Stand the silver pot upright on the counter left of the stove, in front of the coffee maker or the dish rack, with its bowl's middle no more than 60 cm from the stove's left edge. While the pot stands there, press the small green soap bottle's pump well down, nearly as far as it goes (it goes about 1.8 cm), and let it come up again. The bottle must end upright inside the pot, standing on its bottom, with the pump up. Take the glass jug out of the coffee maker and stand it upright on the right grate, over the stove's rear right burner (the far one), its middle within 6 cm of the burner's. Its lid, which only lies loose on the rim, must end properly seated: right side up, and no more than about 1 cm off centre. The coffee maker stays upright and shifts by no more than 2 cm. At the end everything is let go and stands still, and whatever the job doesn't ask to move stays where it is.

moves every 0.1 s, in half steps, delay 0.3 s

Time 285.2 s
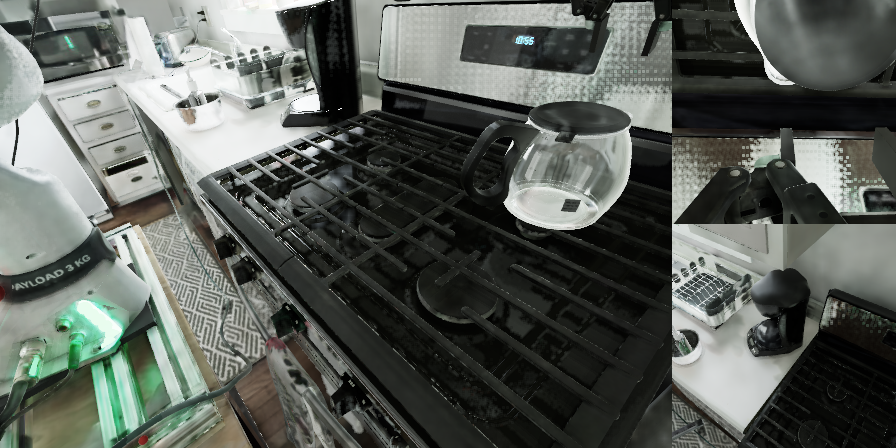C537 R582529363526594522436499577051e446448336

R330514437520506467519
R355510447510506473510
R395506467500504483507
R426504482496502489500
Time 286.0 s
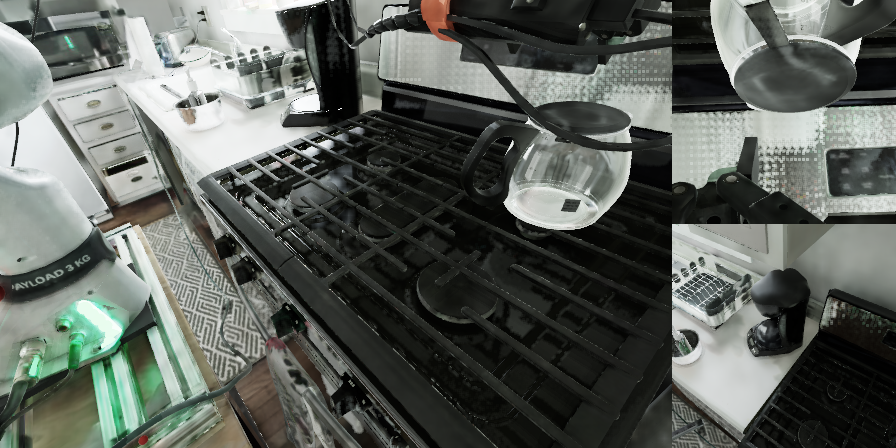C537 R557527351553573543439497580088e418433333

R473508492
R479504494
R486500495
R495500496
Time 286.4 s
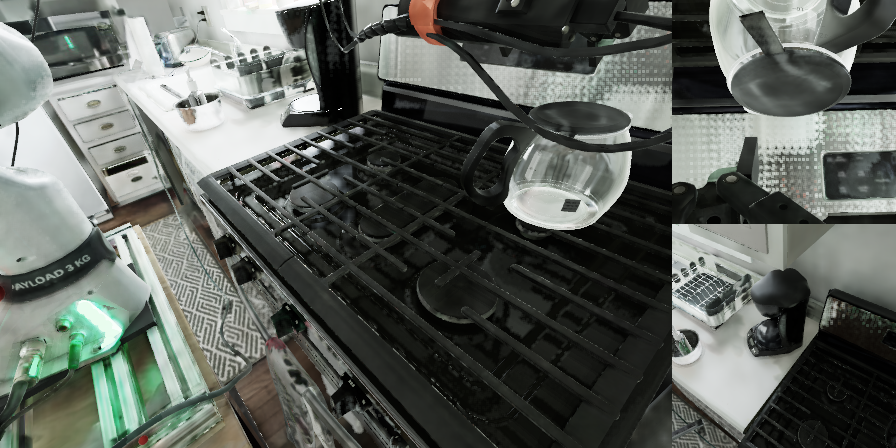C537 R555528351553574541440499580088e415432333

hold
R503502500
R504502501
R504502501
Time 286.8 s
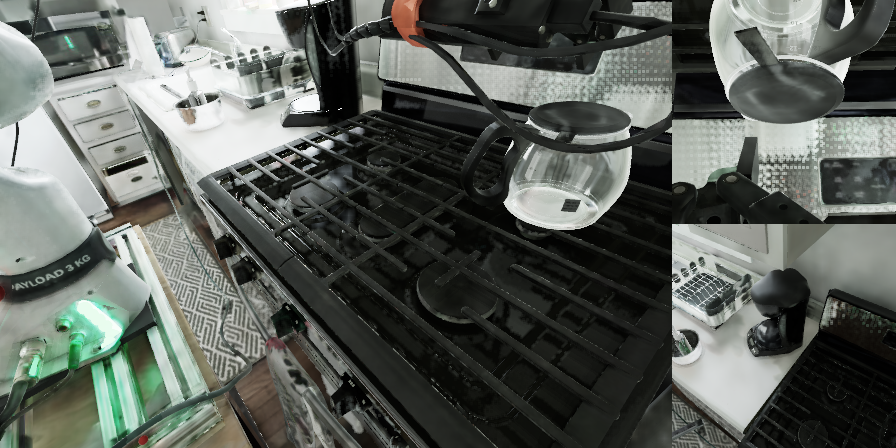C537 R552528350554574540440500580088e413432334

R504502501
R504502501
R504502501
R504502501
R504502501
R504502501
R504502501
R504502501
R504502501
R504500501
R504498501
R504498501
R504498501
hold
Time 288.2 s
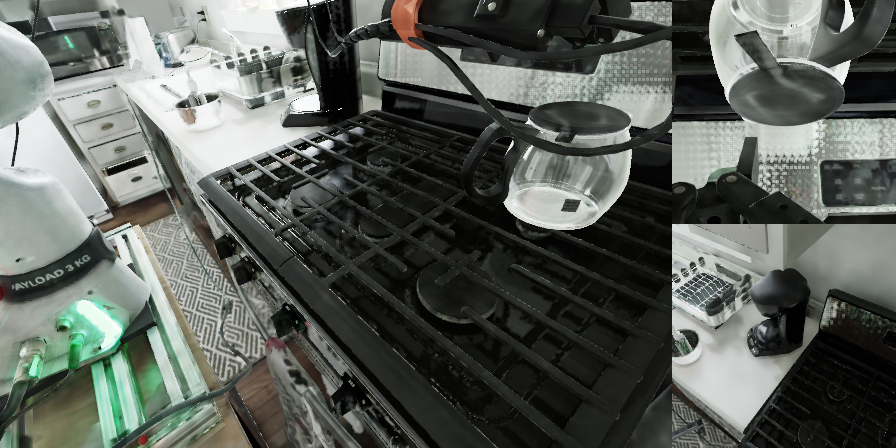C537 R552528350553575540440500580088e414432334

hold
hold
hold
hold
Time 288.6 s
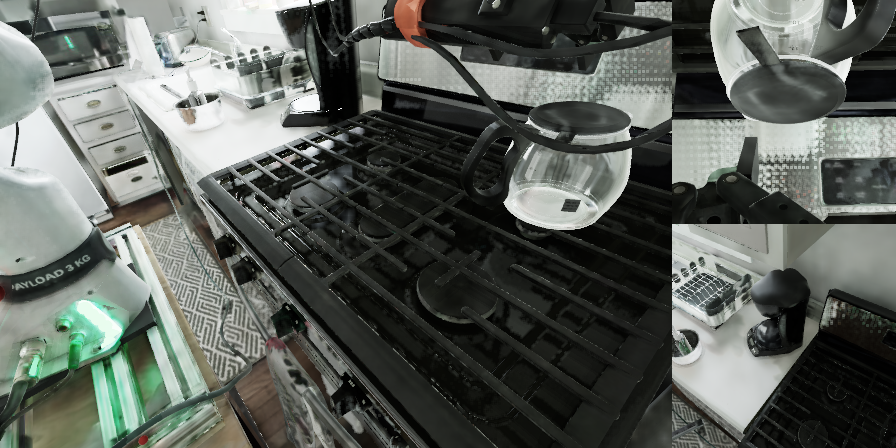C537 R553528350553574540440500580088e414432334

hold
hold
hold
hold
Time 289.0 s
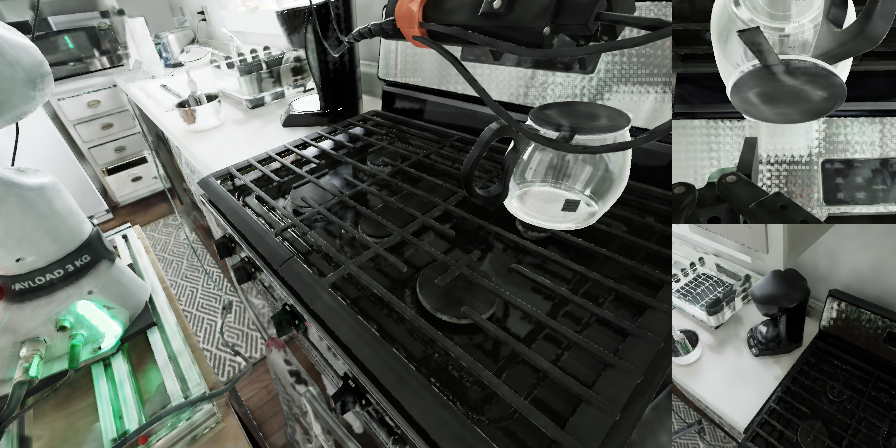C537 R553528350553574540440500580088e414432334

hold
hold
hold
hold
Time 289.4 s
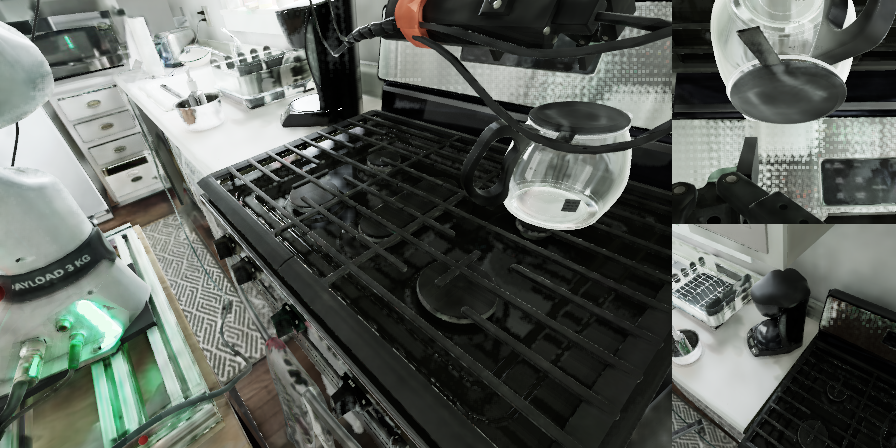C537 R553528350553574540440500580088e414432334

hold
hold
hold
hold
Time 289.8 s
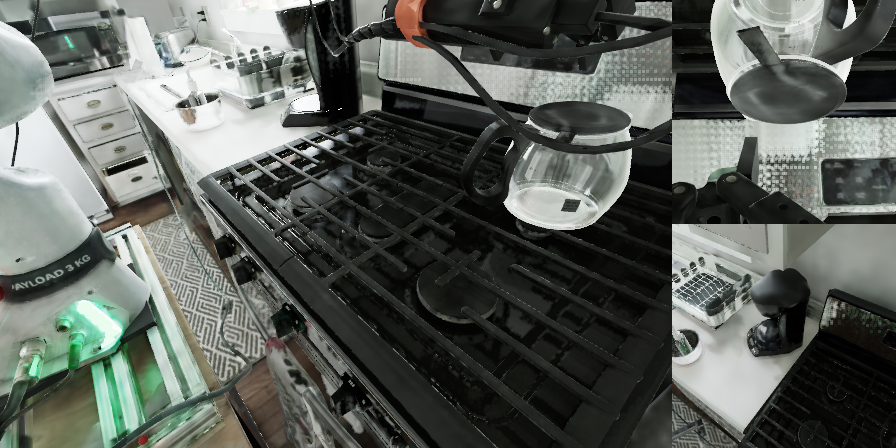C537 R553528350553574540440500580088e414432334

done
